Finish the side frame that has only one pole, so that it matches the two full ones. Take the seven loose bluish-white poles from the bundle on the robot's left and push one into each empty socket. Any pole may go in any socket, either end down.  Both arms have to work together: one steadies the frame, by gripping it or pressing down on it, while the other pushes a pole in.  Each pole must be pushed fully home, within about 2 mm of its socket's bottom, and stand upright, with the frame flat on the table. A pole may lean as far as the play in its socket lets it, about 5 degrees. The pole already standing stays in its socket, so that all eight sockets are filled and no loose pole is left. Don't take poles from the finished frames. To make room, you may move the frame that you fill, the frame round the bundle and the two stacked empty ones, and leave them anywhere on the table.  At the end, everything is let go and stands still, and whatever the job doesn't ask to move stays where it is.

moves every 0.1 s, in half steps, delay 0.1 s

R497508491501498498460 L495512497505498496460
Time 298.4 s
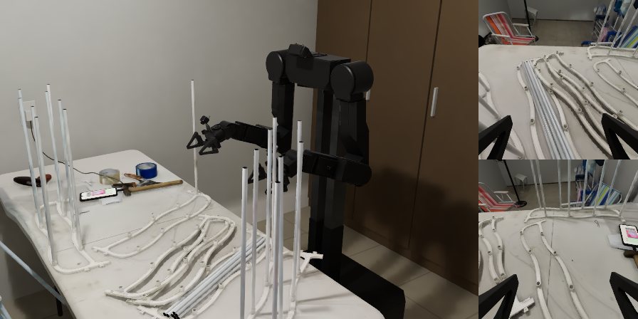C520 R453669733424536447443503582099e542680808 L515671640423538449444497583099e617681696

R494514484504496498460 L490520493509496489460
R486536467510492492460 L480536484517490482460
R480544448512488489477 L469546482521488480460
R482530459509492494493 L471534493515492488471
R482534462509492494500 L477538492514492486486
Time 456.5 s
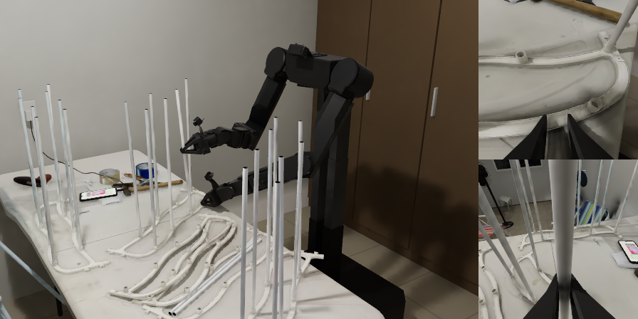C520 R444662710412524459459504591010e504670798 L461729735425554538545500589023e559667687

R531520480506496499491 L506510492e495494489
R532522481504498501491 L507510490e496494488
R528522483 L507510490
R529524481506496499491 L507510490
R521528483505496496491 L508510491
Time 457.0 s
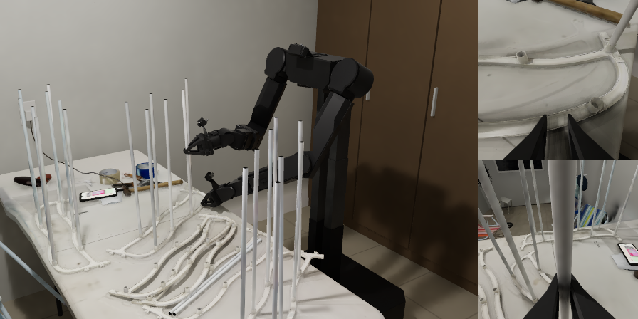C520 R447662708411521460459501591010e506671796 L461729734425554538545499589023e559667686

R516534487506496494491 L508510491
R514532490504498493491 L507510493
R513532492504498493491 L507510493
R513530492504498493491 L507510493
R514530493504498493491 L506508494
R514530493504498493491 L506508494
R514530493504498493491 L506508494
R514528493504498493491 L507510493
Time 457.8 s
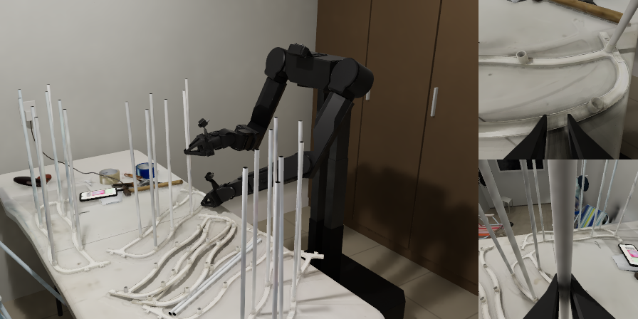C520 R447663708411521459458500591010e506671796 L461729734425554538545499589023e559667686

R512522493503498495491 L507510493
R512520493 L506508494
R512520493 L506508494
R512520493 L506508494
R512520493 L506510494
R512520493 L506510494
R511520495 L506508494
R511520495 L506510494
R511520495 L506508494
R511520495 L506508494
R511520495 L506508494
R509520494503498495533 L505506496499500497493
R511520495503498495533 L505506496498500499493
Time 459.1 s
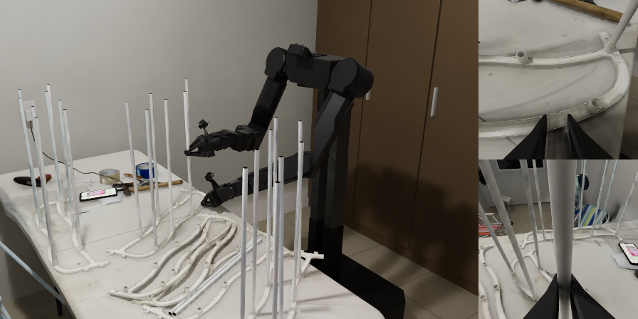C520 R448664707412522459458500591013e506671796 L461729734425554538545499590021e559667686

R514512500503500499526 L498494503501500503500
R504474508497502505507 L489480512504500505500
R520460513496500507500 L492456512
R539454521496500507500 L493432510
R543456522495496504500 L504422493511492505500
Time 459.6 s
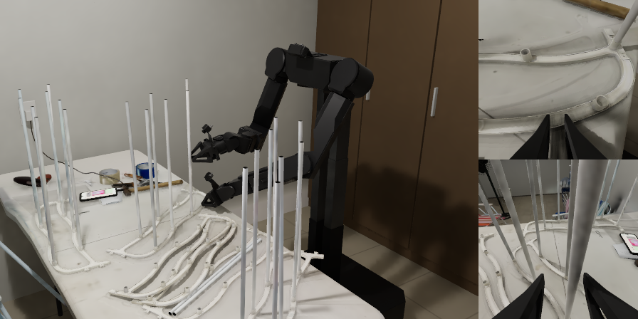C520 R454669708413528460457498590042e509673797 L462729731426558535544501590016e561667684

R535454516494494506500 L509412489516484506500
R516452516496496509500 L504422501514488507500
R512458508497494505500 L506434494518486509500
R511458505497492505500 L506440477520478506500
R508456506498492506500 L509448472518480505500e541512489
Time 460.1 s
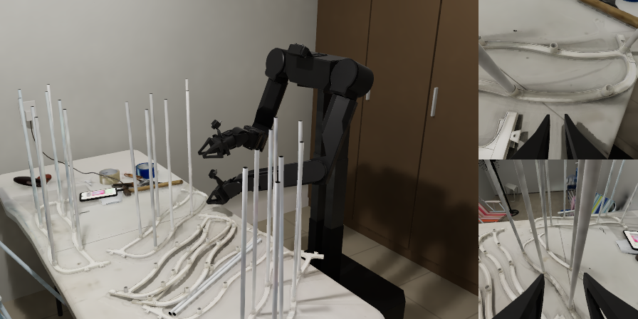C520 R463665709416530455452500588042e511674800 L468721721424559527530494595016e572671678

R508458506499492504500 L512452467516480506500e541510489
R509454504497492505500 L510448463516478506500
R507452504496492507500 L509446472517478507500
R506452502496492507500 L510450471516478506500
R506452502497490505500 L511448466518476505500
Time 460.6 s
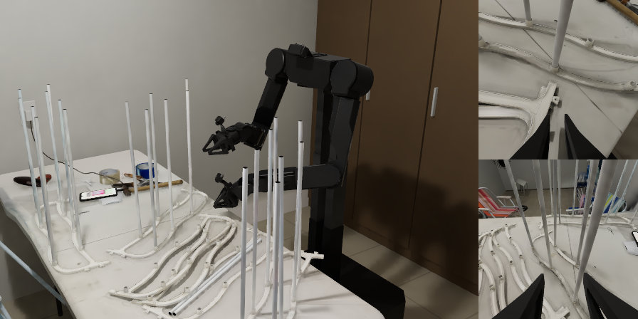C520 R468662709421533449446499584042e510673802 L476719706422561515508486599016e585673674

R506454502497490505500 L505448467516478508500
R505450503497492505500 L508450462514478507500
R506450502497490505500 L512452460517476504500
R506448499496490507500 L508452462514478507500
R504450501496492507500 L508456460514478507500
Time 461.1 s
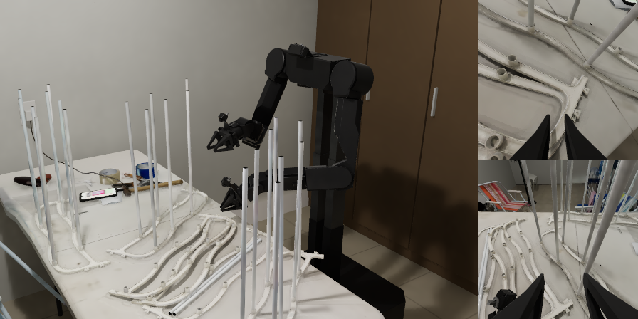C520 R472660708426536443439499579042e508672804 L482717693423564505488477597016e594675673

R506448499495490504500e484492502 L509460458516476506500
R506450499495490504500 L508462460513478506500
R501448503494494506500 L511466459514476504500
R499450502495492504500 L513468456514474504500e520510523
R497448501494492506500 L508468460513478506500
